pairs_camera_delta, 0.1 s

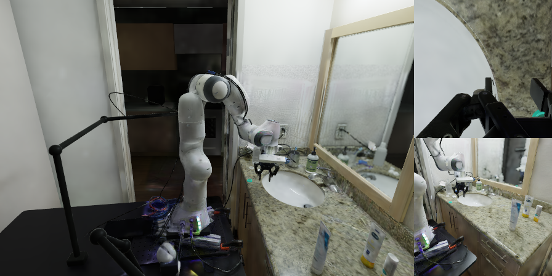R 333 237 1233, -3 95 32, -99 -8 14, 50. Camera 704, 0 -95 -33

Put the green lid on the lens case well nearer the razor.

position x=-14 y=-2 z=+39 rotation rx=+0.7 ry=+1.9 rz=-1.4 grip=+1
